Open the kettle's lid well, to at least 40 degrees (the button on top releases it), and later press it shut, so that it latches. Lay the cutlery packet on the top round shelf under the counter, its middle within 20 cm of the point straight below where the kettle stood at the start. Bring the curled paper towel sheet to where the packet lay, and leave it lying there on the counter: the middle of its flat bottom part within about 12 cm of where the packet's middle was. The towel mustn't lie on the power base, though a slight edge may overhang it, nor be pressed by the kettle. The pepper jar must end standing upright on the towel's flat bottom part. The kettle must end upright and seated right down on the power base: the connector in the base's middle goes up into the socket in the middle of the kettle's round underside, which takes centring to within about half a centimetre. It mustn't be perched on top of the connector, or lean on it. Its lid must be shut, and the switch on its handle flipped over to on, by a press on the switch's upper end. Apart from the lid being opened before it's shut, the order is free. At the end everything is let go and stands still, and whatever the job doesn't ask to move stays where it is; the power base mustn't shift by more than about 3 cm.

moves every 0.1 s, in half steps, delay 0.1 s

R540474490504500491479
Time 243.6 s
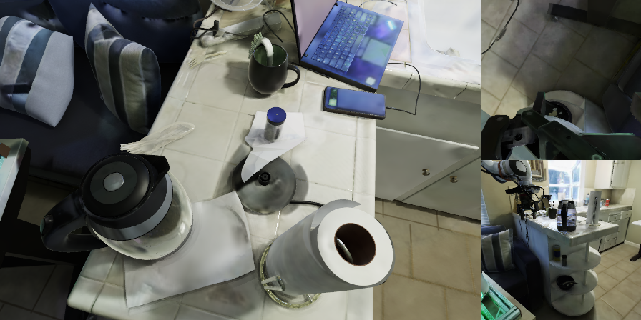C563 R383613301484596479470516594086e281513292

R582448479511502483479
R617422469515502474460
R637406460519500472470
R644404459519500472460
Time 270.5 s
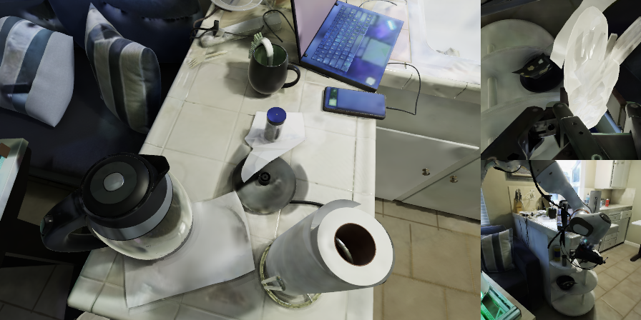C563 R412675231508588548437467571044e341538262

R587514464524510480490
R568512470521508484490
R572512473525508482490
R579512478527510479490
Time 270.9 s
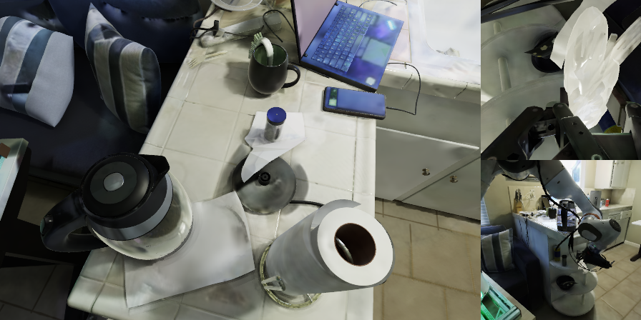C563 R423677226518582554437467571044e345546255

R578508481527510479490
R585512484531510474490
R589516488537512471490
R594522502541512467490
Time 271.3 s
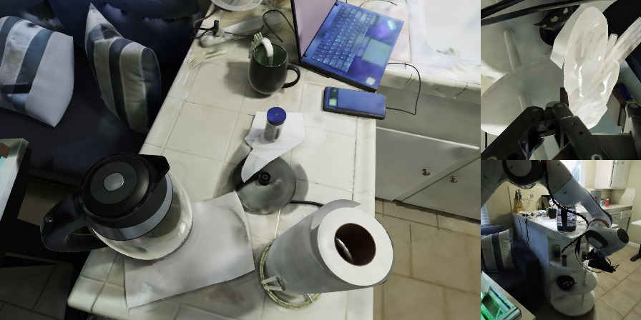C563 R434679223531572562438466571044e347555248

R595532512542510464490
R567528511530506472490
R561534524524502473460
R558534537520500473460
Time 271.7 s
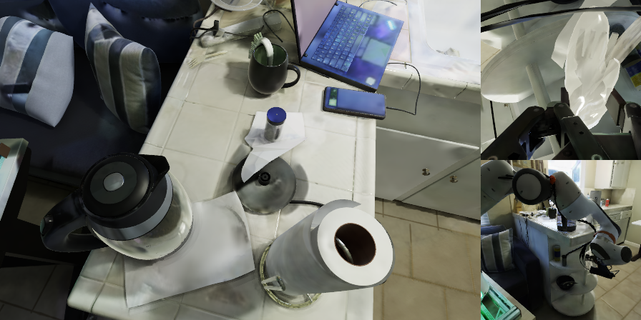C563 R446683225546554571437464569042e348569240

R565534549521498471460
R562542560514496472490
R557548563511494474490
R553552565506494474490
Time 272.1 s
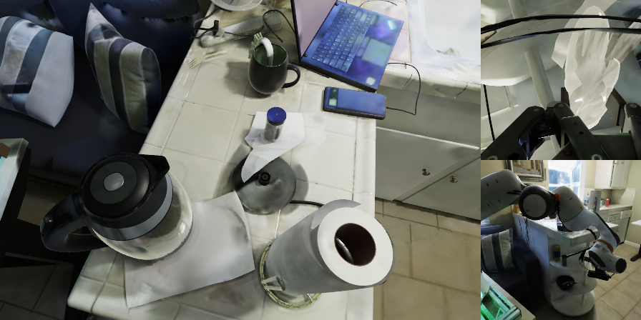C563 R455689232553542574432468566042e350579238

R542542548505494479490
R541544546499494482490
R541550551495494482490
R544552556493494483490
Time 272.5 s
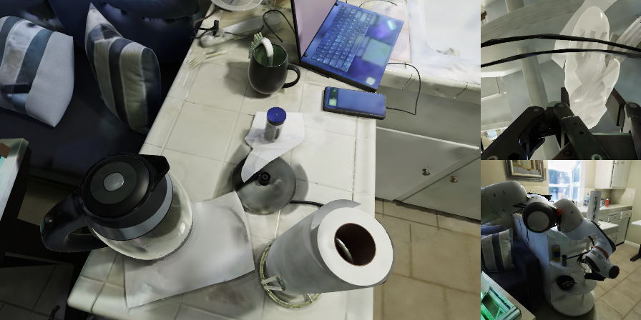C563 R461695241555534577427475563042e352589238

R546558564491494482490
R546562568489492483490
R541560564490492485490
R539558559489494488490
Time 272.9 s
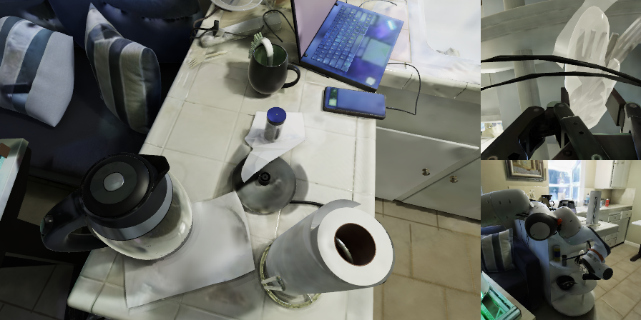C563 R467702250556531577423484562042e354597241

R536552549489494488490
R532546542490496490490
R523536531492496493490
R519536531491496496490
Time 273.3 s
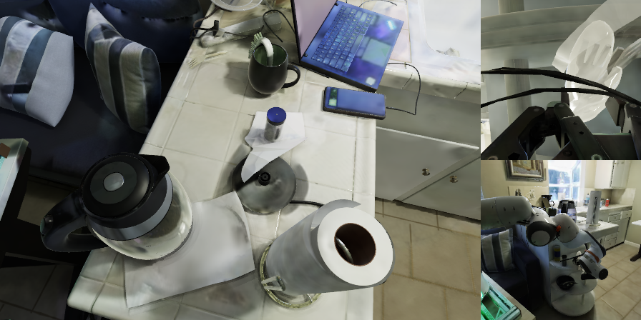C563 R471707256556530577421492560042e356604244

R515538528491496496490
R513538529492496498490
R510536527493498499490
R509534525493498499490
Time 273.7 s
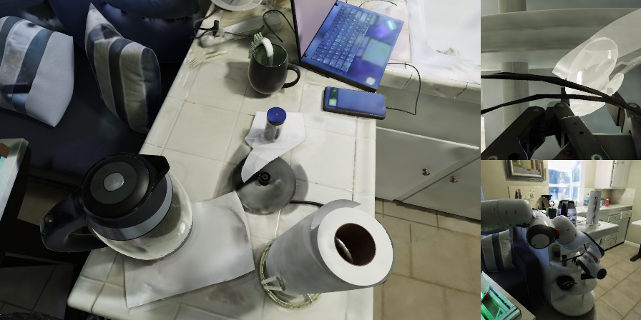C563 R474709259556530577420496560042e357608246

R508532523493498499490
R506532524493496499490
R507532526493496499490
R507530526493496499490
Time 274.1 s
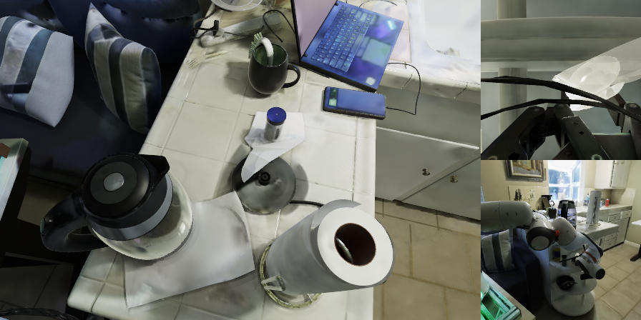C563 R475711261556530577420498559042e357610247

R505528522494498501490
R503524519495498503490
R500522513495498503490
R499520512
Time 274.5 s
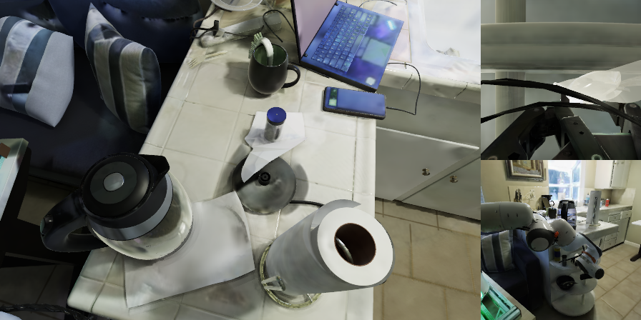C563 R476712262556530577419500559042e358611248

R498520513
R498518513
R498518513
R497514511
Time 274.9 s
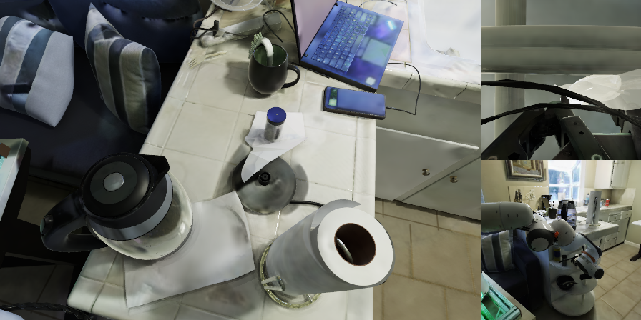C563 R476713263556531577419500559042e358612249

R497510506
R496506500
R495502496
R495500496
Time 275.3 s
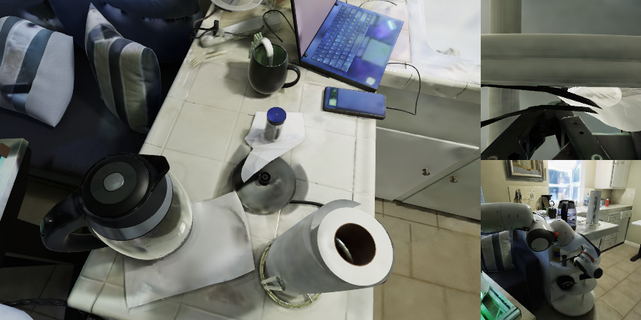C563 R476715265556532577419500559042e358612250

R495500496
R495500496
R498498496
R500496500
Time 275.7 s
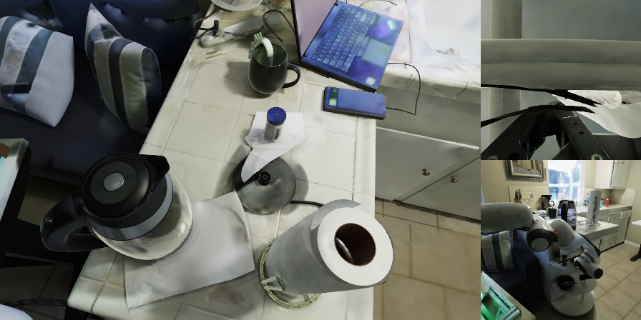C563 R476715264555533577419500559042e358612250

R500494500
R500494500
R500494500
R500494500503500501526
R501494502503500501526
R501494502503500501526
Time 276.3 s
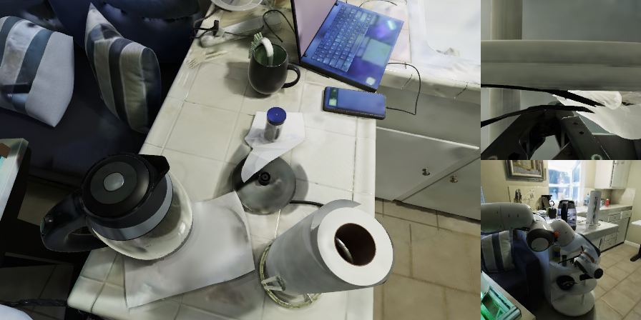C563 R475715264555533577419500558045e358612250

R501494502503500501520
R501494502503500501511
R501494502
R500496500
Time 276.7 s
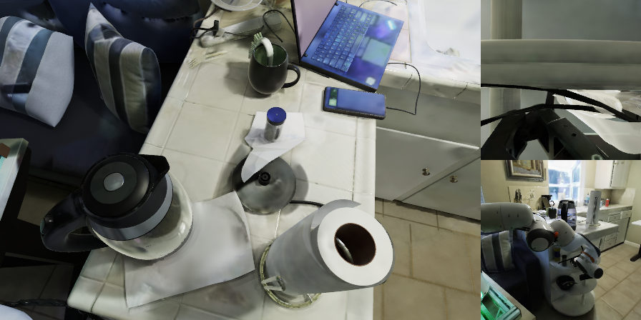C563 R476715264555533577419500558068e358612250

hold
hold
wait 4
R481476474500502504500
R463452447503502510500
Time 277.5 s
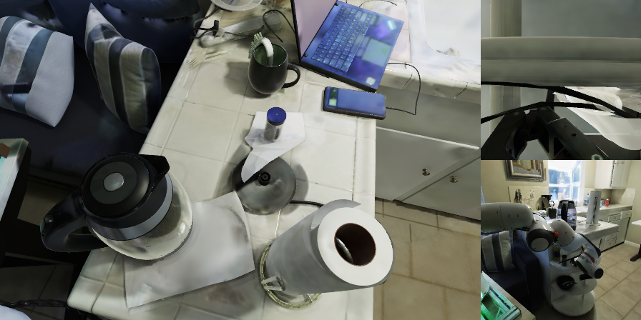C563 R475715264555532577419499558068e358611249

R437426418498500517500
R416406402492496523500
R396394399481490528500
R384390408474486532500
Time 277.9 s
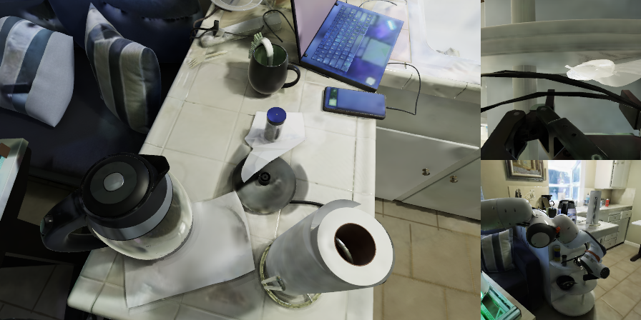C563 R470707251554536576419496559068e356603244

R377386423467484536500
R372386435462482539500
R368382449458486541495
R367378456457488542495
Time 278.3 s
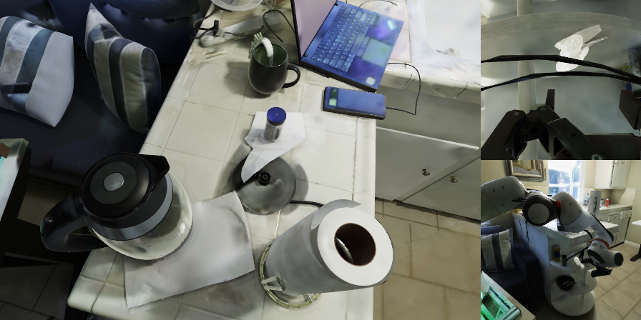C563 R457693236541554573416492553067e353581241

R368372469457494542489
R370368477457500542493
R373362491456506540487
R375360499456512537493
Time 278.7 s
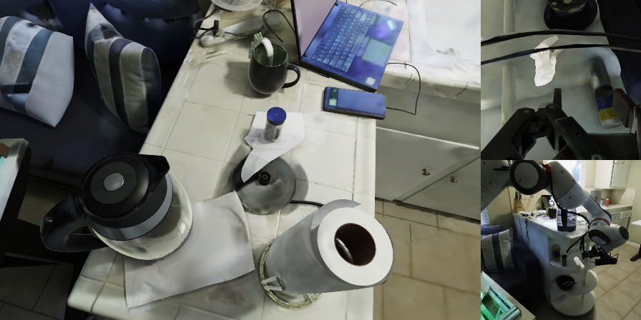C563 R441676228523575563415484550055e348557249

R380360517456514533488
R380360531456516528493
R411398532468514517487
R413402549468512513491
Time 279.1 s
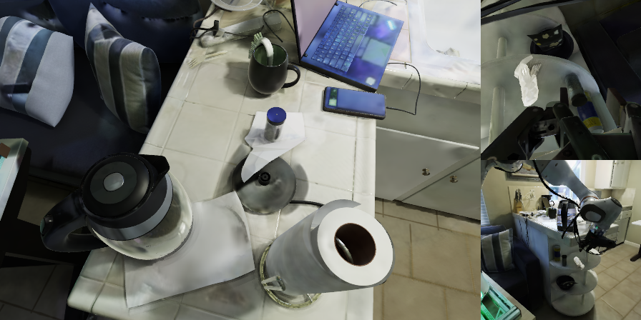C563 R427656228509589545421479557042e339537262

R409404558468512513493
R404404579465508512493
R406396603465504507493
R421408611470500500491
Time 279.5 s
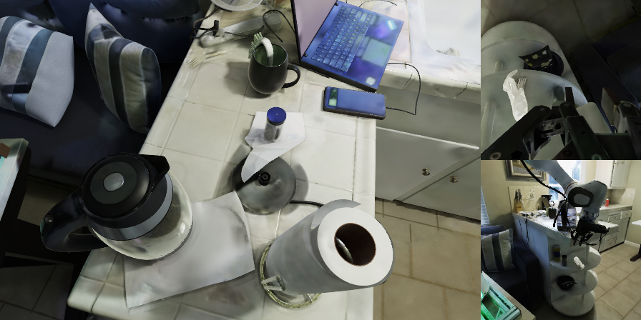C563 R416644235500595531425480563031e326524273

R432424609474498494500
R441442602477496492500
R454462575484496491500
R464470576485494490500
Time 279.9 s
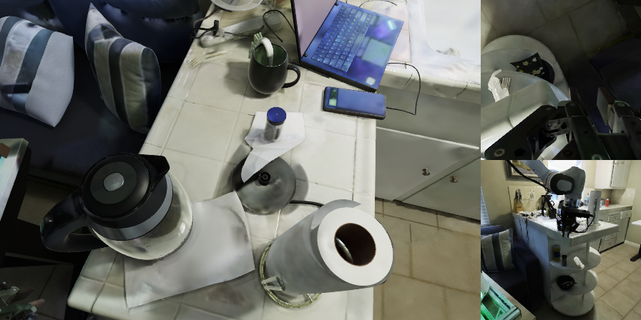C563 R407632249497598519424486563025e310516282

R470472580485492490500
R473470589484492491500
R481472578485492490500
R486472583487492489500
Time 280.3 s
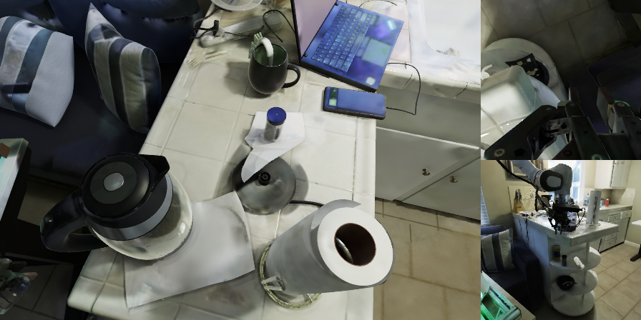C563 R403629260496599512421490561025e301514286

R491474584486490487500
R493476592484488488500
R497480579487490489500
R505482581486488487500
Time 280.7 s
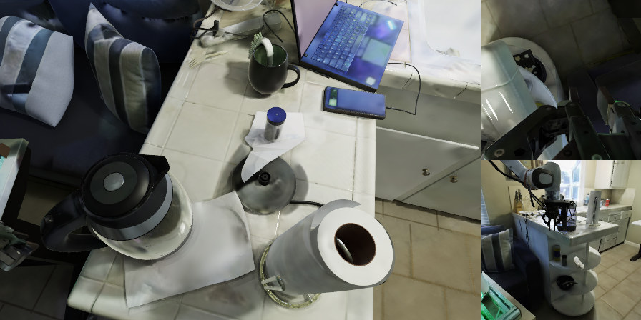C563 R402626272497600504418495557025e295513289

R514484581486488487500
R521484589486486487500
R518488575489488488500
R529488575489488488500
